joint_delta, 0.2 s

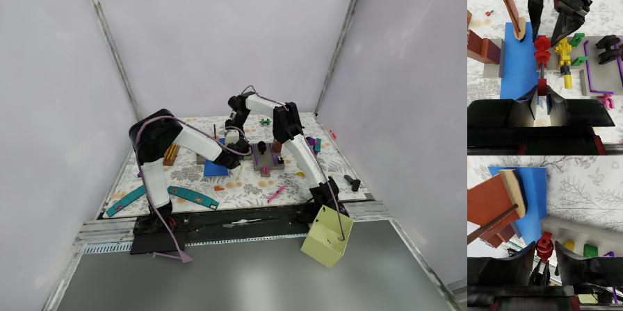R joints 30 148 138 -68 -19 34, 402 26 59, 1 39 -92, -2 -92 -39, 44. L joints -61 97 48 -1 -48 -41, 276 34 65, 86 -2 -51, -4 -100 -2, 20. Camera -381 67 707, 73 -6 -69, -8 -100 0

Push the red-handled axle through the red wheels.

R500500500500500500499 L515509515495513493480
